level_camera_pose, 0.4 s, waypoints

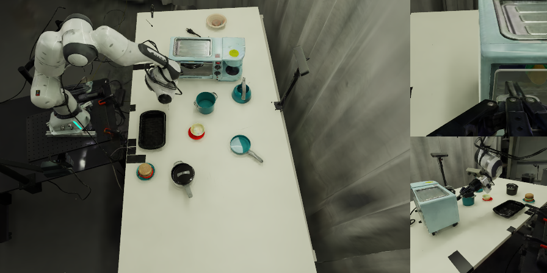R -191 1237 1087, 4 36 93, 100 0 -4, 1. Camera 1403, -1 89 45, 100 1 0
R452809522504536593600500496001

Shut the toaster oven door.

R454807522506534594600500494001
